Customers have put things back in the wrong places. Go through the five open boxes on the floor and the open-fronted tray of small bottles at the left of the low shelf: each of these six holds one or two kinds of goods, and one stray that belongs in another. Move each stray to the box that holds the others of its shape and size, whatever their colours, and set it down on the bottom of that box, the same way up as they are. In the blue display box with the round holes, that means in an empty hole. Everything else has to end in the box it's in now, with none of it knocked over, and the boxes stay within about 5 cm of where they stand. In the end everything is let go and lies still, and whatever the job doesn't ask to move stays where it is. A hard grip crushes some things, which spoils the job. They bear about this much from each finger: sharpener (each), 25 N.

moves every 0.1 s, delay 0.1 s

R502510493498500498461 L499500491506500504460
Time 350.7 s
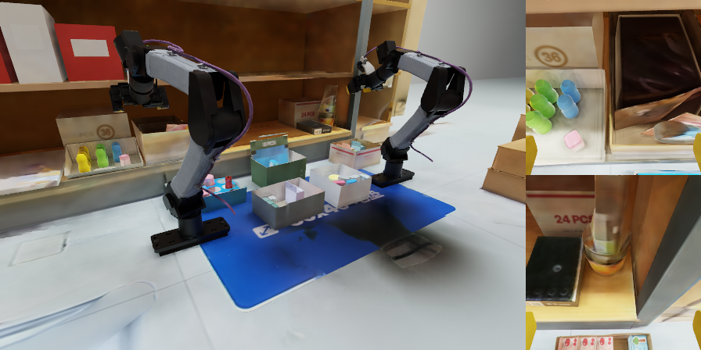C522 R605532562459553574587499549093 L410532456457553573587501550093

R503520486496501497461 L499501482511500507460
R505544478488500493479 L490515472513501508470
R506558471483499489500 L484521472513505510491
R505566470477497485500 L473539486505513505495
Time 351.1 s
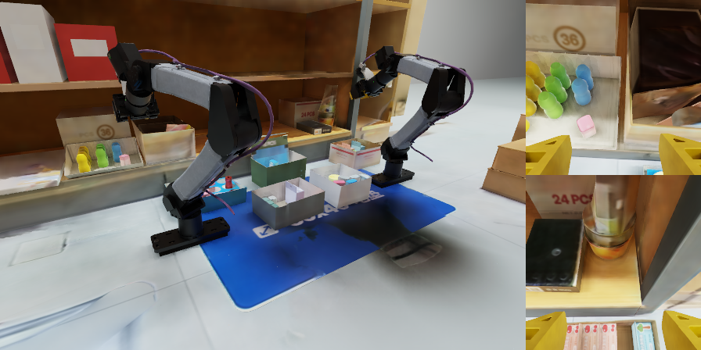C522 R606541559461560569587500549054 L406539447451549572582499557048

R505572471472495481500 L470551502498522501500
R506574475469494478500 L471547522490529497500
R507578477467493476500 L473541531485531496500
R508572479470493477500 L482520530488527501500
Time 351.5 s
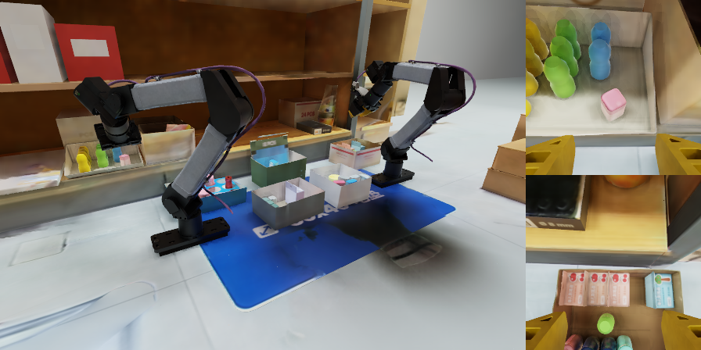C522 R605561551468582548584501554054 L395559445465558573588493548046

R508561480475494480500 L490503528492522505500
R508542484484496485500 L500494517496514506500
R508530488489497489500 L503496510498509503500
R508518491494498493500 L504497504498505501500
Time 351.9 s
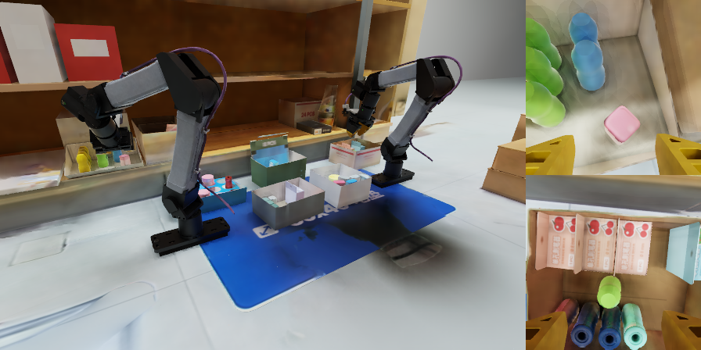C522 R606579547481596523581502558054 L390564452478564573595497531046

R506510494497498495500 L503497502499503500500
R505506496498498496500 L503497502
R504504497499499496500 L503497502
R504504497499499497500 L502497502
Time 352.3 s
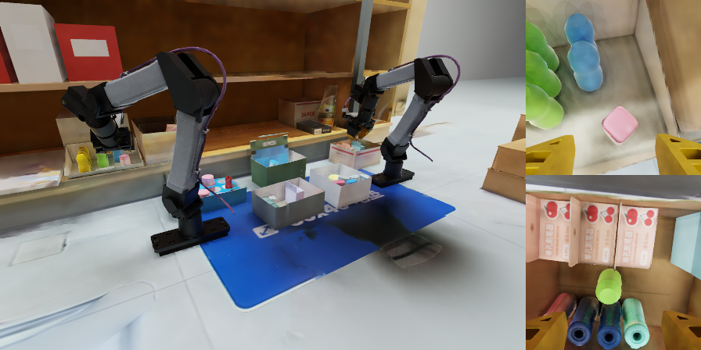C522 R607582546483597519581502559054 L390563452479565573596499529046

R504504497499499497500 L502498502
R503504497499499497500
R502503497
R501501498
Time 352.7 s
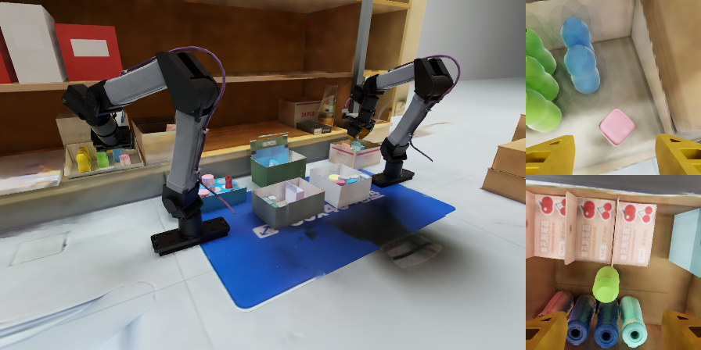C522 R607583546485597519581501559054 L390563453480565573596498528046

R501501498
R501501498
R501501498
R501500498
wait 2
R497510498498502499488 L497507506
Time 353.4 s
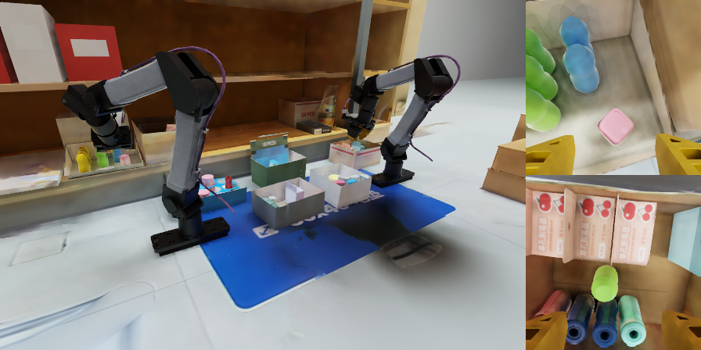C522 R607583545486597519580500560054 L391563453480565573596498528046

R494519498497505497488 L495513512500500501500
R493529498496505497493 L494519514
R493531504499506499500 L494522511
R495526509502506502500 L494522506500497501500
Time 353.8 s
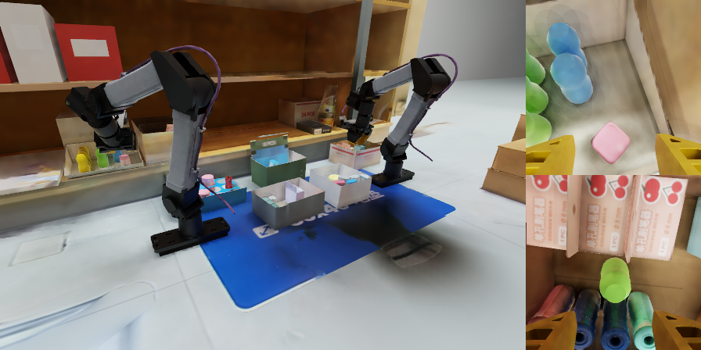C522 R607590542490599512580500560042 L391566456482565574597498525046

R494521512504505503500 L493520505500496501500
R494515513505504503500 L494515503500497501500
R494512513505504503500 L496514502500497501500
R495508510504504503500 L497511500500497500500
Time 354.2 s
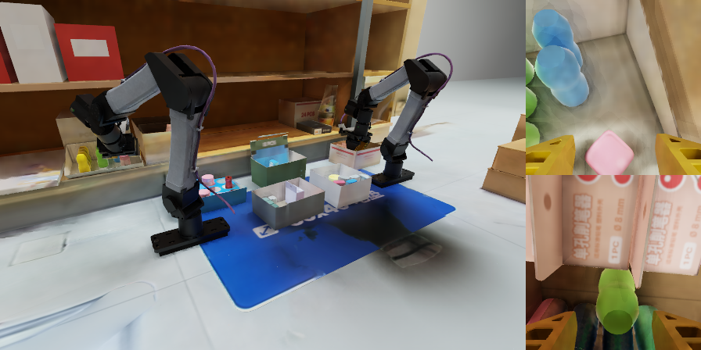C522 R607598542491599511581501559042 L390570458482565574597499525046

R496506508503503502500 L498509499500497500500
R496503507503503502500 L497508498500497500500
R497502506503503502500 L498508498500497500500
R497500506502503502500 L498508498499497499500
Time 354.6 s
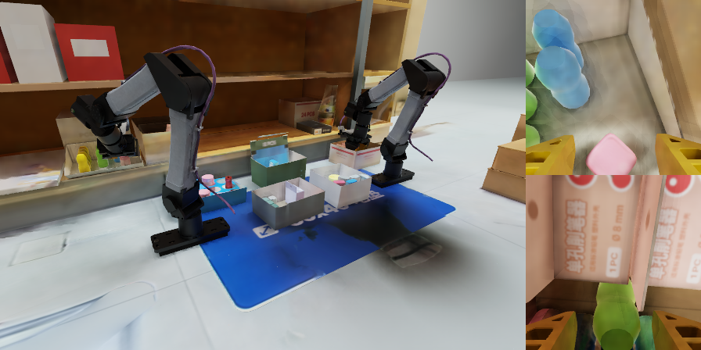C522 R606600543491599512581500559042 L390570459482565574597499525046

R497499506502503502500 L499508498499497499500
R497499506502503502500 L498506498
R497499506502503502500 L499505499
R497499505502503502500 L499502499
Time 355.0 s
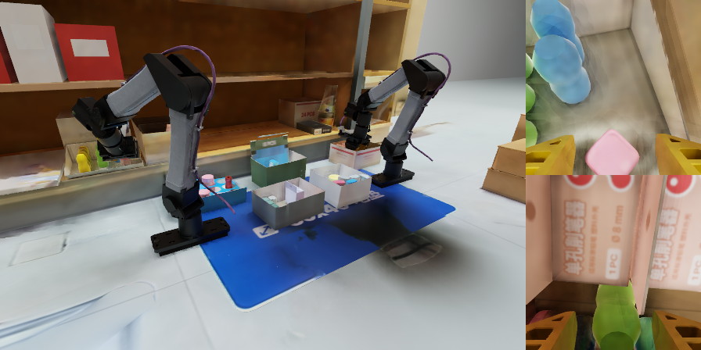C522 R606600543490599512581500559042 L390572458481565573596498527046

R498499504502503501500
R499499502
hold
hold
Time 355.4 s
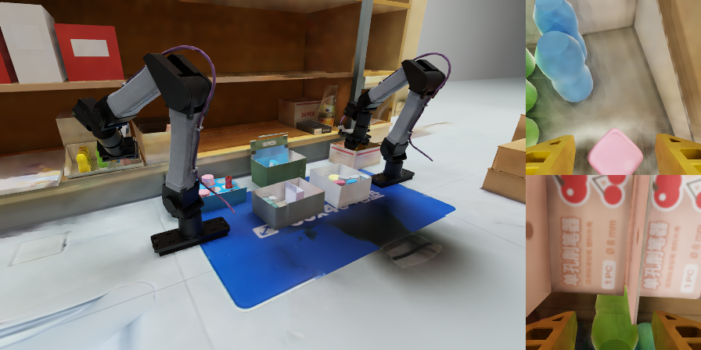C522 R606600544490598514583501556042 L389572458480565573596499527046

hold
hold
L500500500500500500495
L500499500500500500495
R500500500500499500495 L500499500500500500495
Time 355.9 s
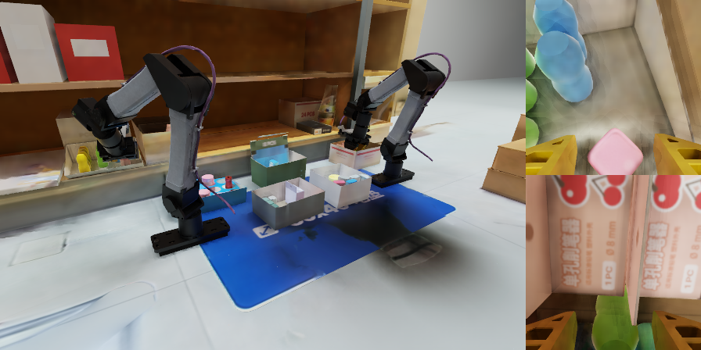C522 R606600544490598514583500556042 L389572458480565573596499527042

R500500500500499500495 L500499500500500500495
R500499500500499500495 L500499500500500500495
R500499500500499500495 L500499500500500500495
R500499500500499500495 L500499500500500500495
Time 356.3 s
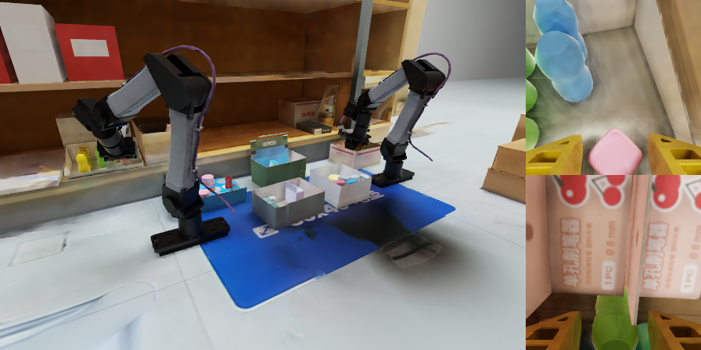C522 R606600544490598514583500556036 L389572458480565573596499527035

R500499500500499500495 L500499500500500500495
R500499500500500500495 L500499500500500500495
R500499500500500500495 L500499500500500500495
R500499500500500500495 L500499500500500500495
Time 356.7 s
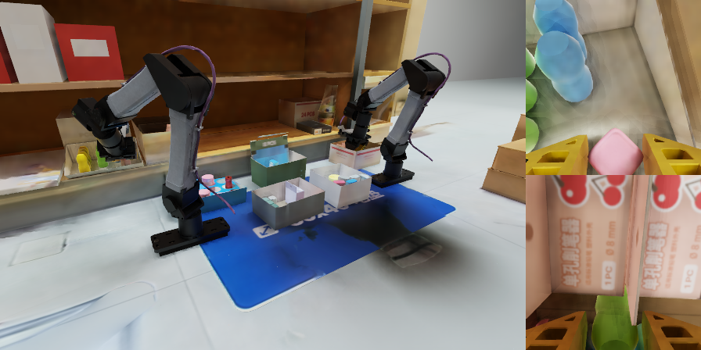C522 R606600544490598514583500556029 L389572458480565573596499527029

R500499500500500500495 L500499500500500500495
R500499500500500500495 L500499500500500500495
R500499500500500500495 L500499500500500500508
R500499500500500500495
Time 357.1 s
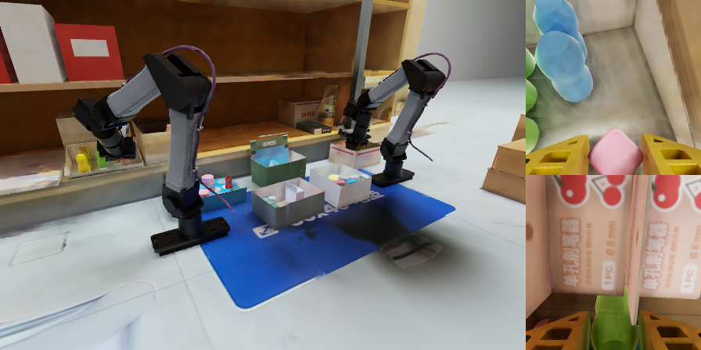C522 R606600544490598514583500556025 L389572458480565573596499527028

R501494499499500500508 L502494500
R501488497 L503488499500500499500
R501483498 L503482499
R500478499 L502476499
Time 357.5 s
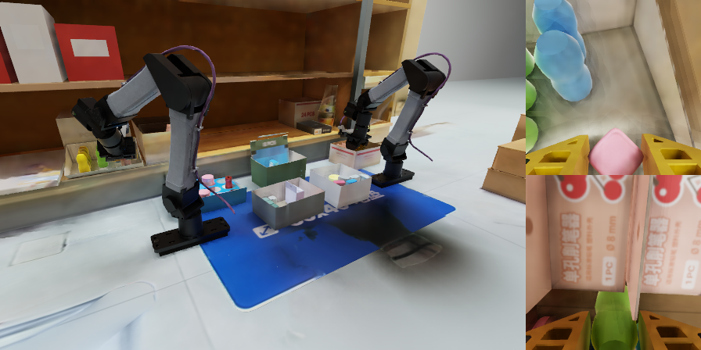C522 R606600543490599513583501556025 L390572458481566573596498527028

R499472501500499500500 L504472495
R499470500 L507470490502499501500
R498465497499497500500 L512471481503497501500
R499462493499496500500 L514472474504495501500
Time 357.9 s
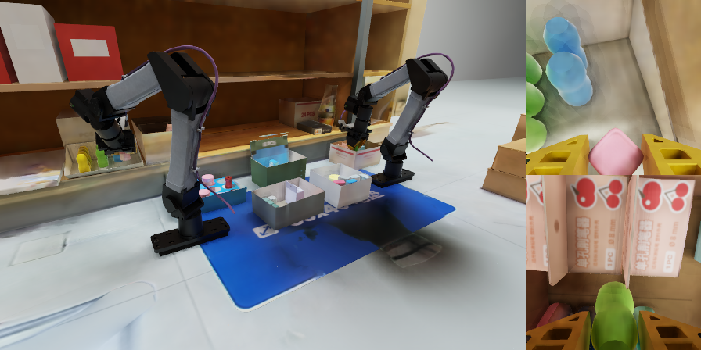C522 R606593544490599514583500556025 L391566457481566573596498528028

R498459488499494500500 L519470462506493501500
R497458484499493500500 L525470454508493501500
R494452474499489501500 L531475445509492501500
R492446465499486501500 L536483442509492501500
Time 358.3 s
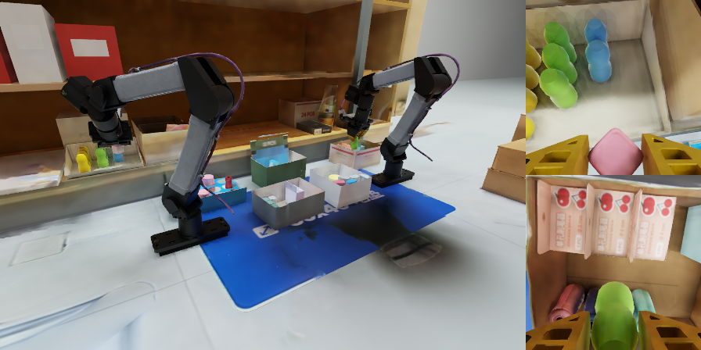C522 R604580542489598515580500560025 L393556443467561572591501540028

R488444451500479502500 L531503450506495500500
R486446440501473502500 L524518462505499500500
R485457429500468502500 L517546478501504498500
R485466425500467502500 L512565486497506498500
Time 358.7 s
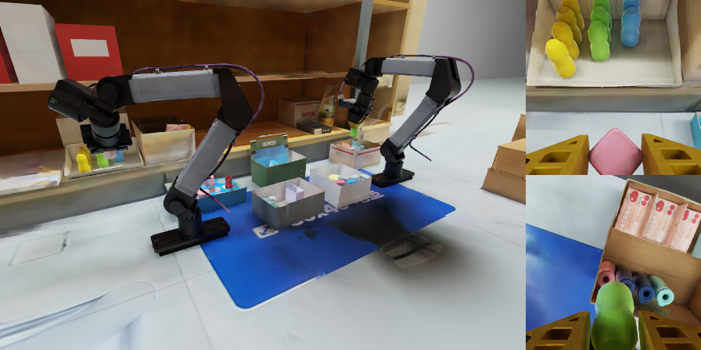C522 R597563529481597516560499580025 L397556424455558568584502554028

R484477428499469502500 L510577492496507498500
R482483433500471503500 L503578491494506501500
R482490435500472503500 L498569489495504504500
R481493433500472504500 L496561488495503506500
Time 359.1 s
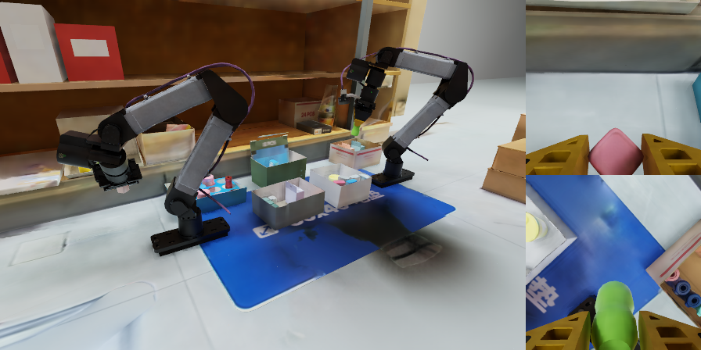C522 R591556503473596505517500599025 L403582422465564568586494550028

R482497428499470504500 L494545490496502508500
R479499423498468504500 L494535494498502508500
R477505419497467504500 L493524497498501508500
R476509415496466504500 L495519498499501506500
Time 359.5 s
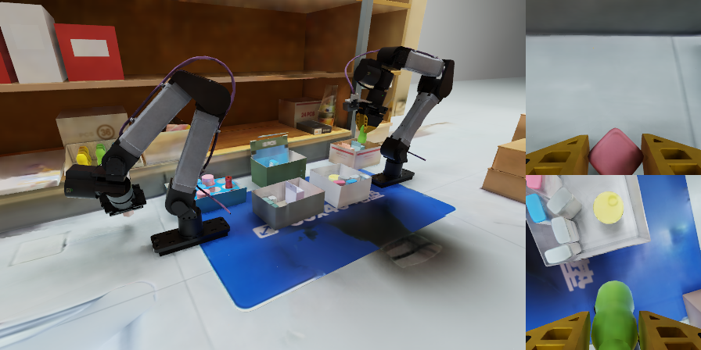C522 R589557479475597493472500596025 L403597420466566567587495549028

R477513415496468504500 L496515498500501505500
R479516413496468503500 L498514498500501503500
R482521412496469502500 L501512499
R484526411496469501500 L503510500501500502500
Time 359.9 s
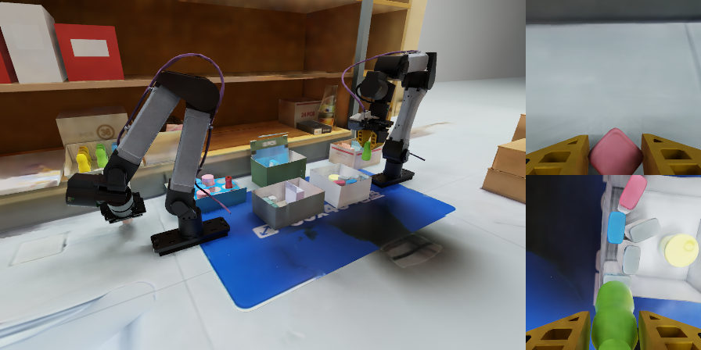C522 R585566455482598489440498580025 L402602420465566567587498548028

R487537417496473500500 L503507500
R490544422496476499500 L504505500
R491548438496482499500 L503503500
R492548451495486500500 L504502500
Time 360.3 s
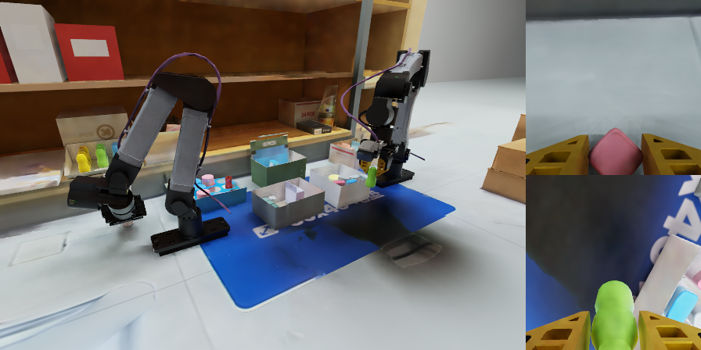C522 R583580433489599489420498560025 L402604420464565566588499548028

R492540467494492501500 L504503500
R495538480495495500500 L505503500
R498533488497497499500 L504502501
R499529490497498498500 L503500502
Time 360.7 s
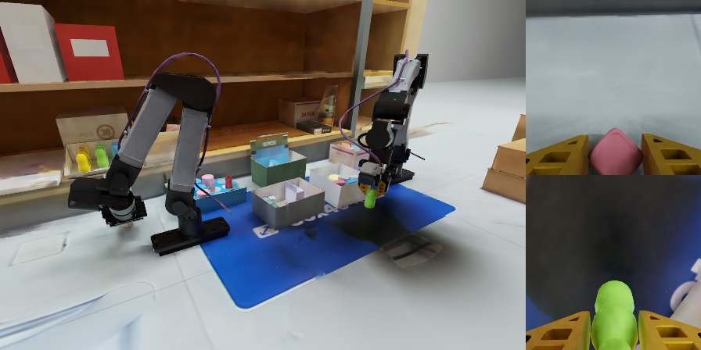C522 R581592426488598487416497554025 L402604419463565566587499549028

R500525491497498498500 L502500502
R501524493498498498500 L502500502
R503521495499498497500 L502500502
R504519497499499497500 L502500501
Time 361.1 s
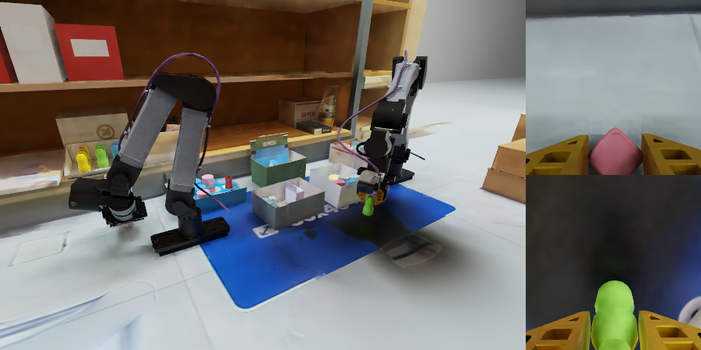C522 R581597425488598486416497554025 L402604419463565567587500549028

R504515497499499497500
R504513497499499497500
R503510496499499497500
R504510496499499497500
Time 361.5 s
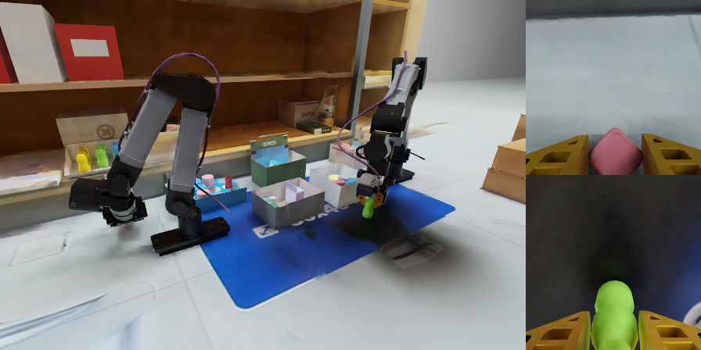C522 R581599425488598486416497553025 L402604419463564567587500548028

R504510497500499497500
R504510497500499497500
R504509498500499497500
R504506498
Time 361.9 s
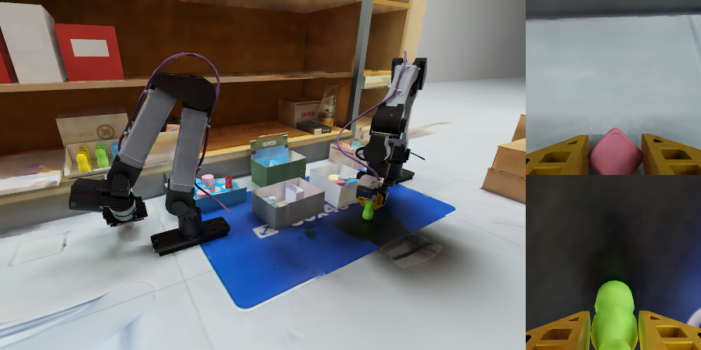C522 R581600425488598486415498553025 L402604419463564567587500548028

R503504499
R503504499
R503504500
R503504500
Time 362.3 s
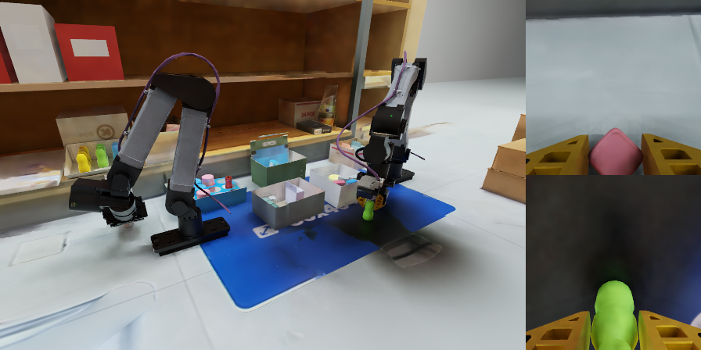C522 R581600424489598485415498553025 L402604419463564567587500548028

R503504500
R503504500500499498525 L500500500500500499526
R503504500500499498525 L500499500500500500526
R502502501501499499515 L500499500500500500515
R498495500
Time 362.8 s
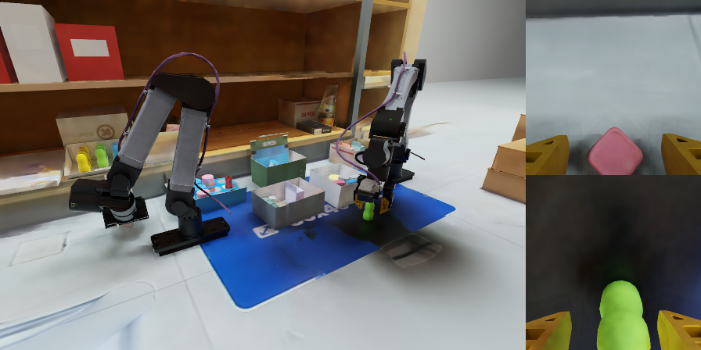C522 R582603425492599485415501552049 L403604419463564567587499548053

R496494499
R496494499
R498485502 L501492501500500499500
R499476504501501501500 L502485501
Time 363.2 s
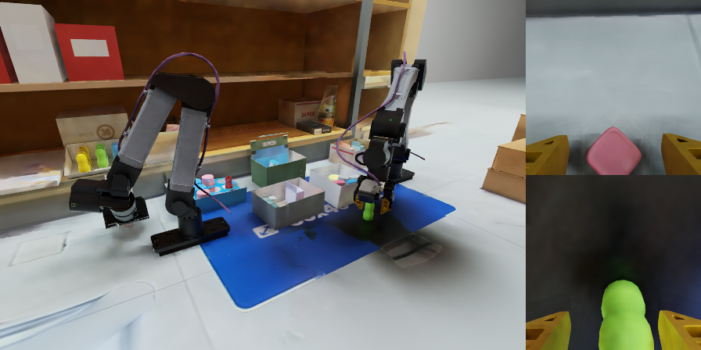C522 R583603425492599486415501552050 L403605420464565567587498548053

R498468505501502502500 L501477500499500498500
R496459505500504502500 L498471499
R492459507500512502500 L499474497493495495500
R488463510501520502500 L503479496489492491500
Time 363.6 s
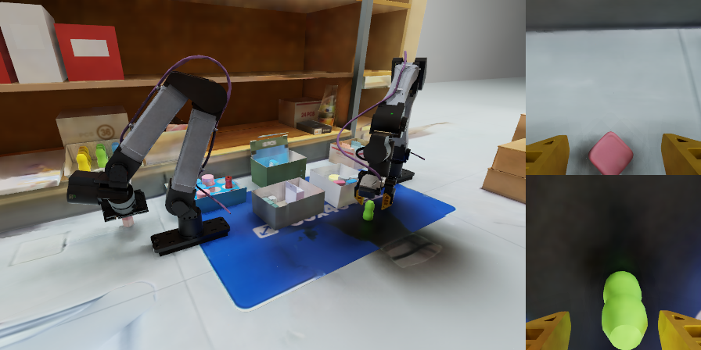C522 R583598425493599486415501552050 L403598419464565567587499549053

R478464516502533501495 L505485494481486486500
R470462521504543501495 L505489491475481481500
R455458527504555501500 L503494488471475477500
R448459531505562501500 L501498484469470476500
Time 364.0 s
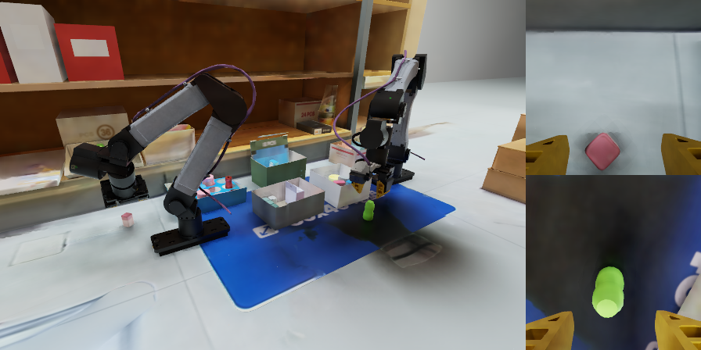C522 R577588425490599487431502572046 L405592421467577554585498553053

R442469538506567499500 L498500481471466477500
R440478543508569497500 L495500480473465479500
R438489546507570497500 L493500481475464481500
R436494546506570497500 L491498484477464483500
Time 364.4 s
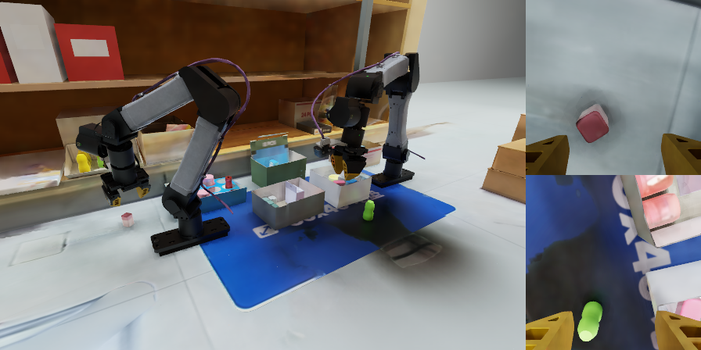C522 R557576431485599494485504599046 L406592421481594528570493571053

R441506544506569497500 L491499486480464484500
R446515541505568497500 L492500487482464485500
R460522535505562496500 L494505489486470489500
R471524530504556496500 L496508491488475492500
